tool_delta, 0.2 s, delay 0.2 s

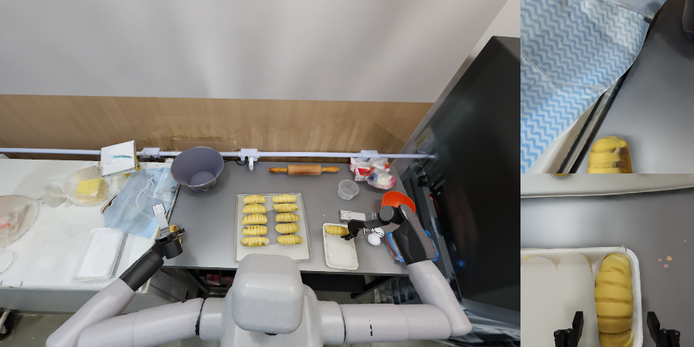R 390 961 433, -39 90 19, 15 -14 98, 67. L -410 976 414, -32 81 49, 88 7 46, 70. Camera 1018, 0 78 62, 100 0 0

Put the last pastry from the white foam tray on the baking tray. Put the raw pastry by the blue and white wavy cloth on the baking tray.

R506501528500502499501 L490501511500498500494
